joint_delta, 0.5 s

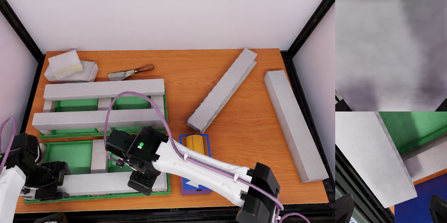R joints 65 114 105 -80 0 -1, 163 39 143, 0 0 -100, 91 -42 0, 78. L joints 18 64 40 -70 14 -75, 141 306 82, 1 -26 -97, 100 6 0, 56. Camera -6 1 870, 47 -2 -88, 0 -100 2

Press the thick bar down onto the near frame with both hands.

R500500500500500500499 L499457500500499500522
